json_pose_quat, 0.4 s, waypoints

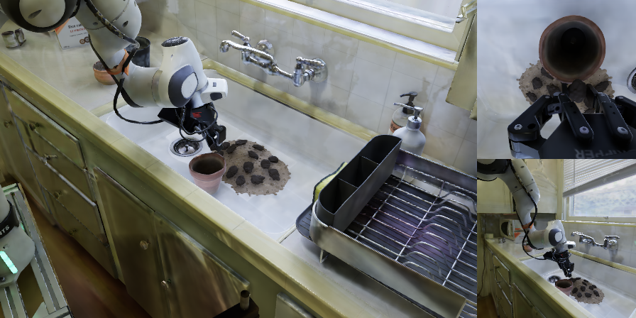R 602 47 137, 24 -9 -97, -18 97 -13, 31. Camera 91 -843 918, 43 64 -63, 83 -56 0
{"arm": {"position": [0.602, 0.047, 0.137], "rotation": [0.115, -0.098, 0.987, -0.056], "gripper": 0.031}}

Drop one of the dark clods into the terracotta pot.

{"arm": {"position": [0.568, 0.032, 0.140], "rotation": [0.116, -0.111, 0.986, -0.055], "gripper": 0.000}}
